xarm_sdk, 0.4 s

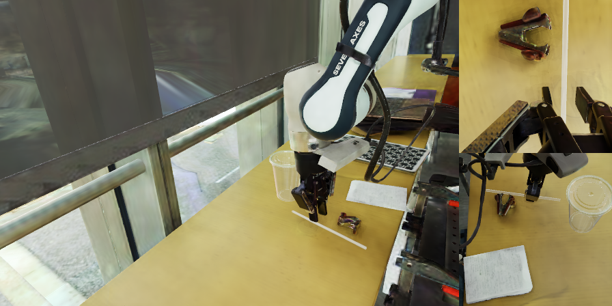R 544 18 31, -18 3 -98, 21 98 -1, 34. Camera 324 608 480, 57 -71 -41, -80 -60 -8
arm.set_servo_cartesian([543.9, 18.3, 30.5, -179.4, -10.3, 167.8])
arm.set_gripper_position(328)

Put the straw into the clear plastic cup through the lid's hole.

arm.set_servo_cartesian([546.9, 21.6, 14.0, -180.0, -10.5, 167.8])
arm.set_gripper_position(323)
